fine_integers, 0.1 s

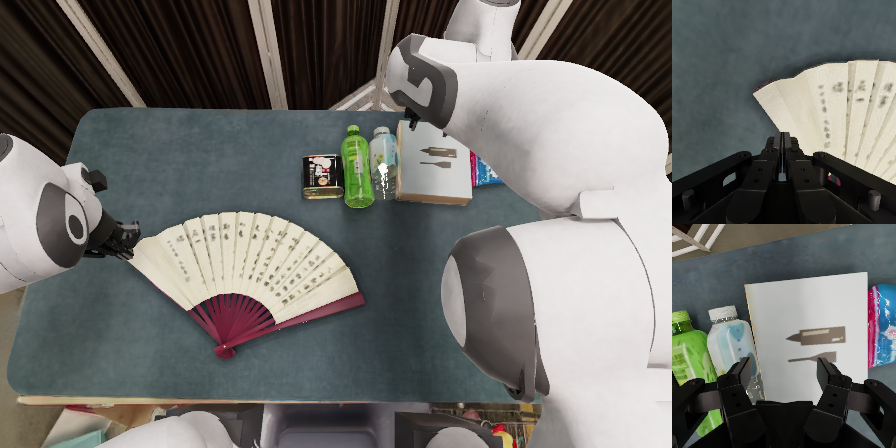R 663 -183 145, 4 4 -100, -13 -99 -4, 62. L 348 413 127, -5 -2 -100, 41 -91 0, 1. Camera 147 -4 846, 37 1 -93, 6 -100 1
66336,-18320,14532,-30952,2082,-523,6160,34794,41306,12749,30614,6551,-867,128

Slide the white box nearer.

69630,-19934,13404,-31249,1279,-477,6155,34802,41308,12730,30613,6563,-869,0
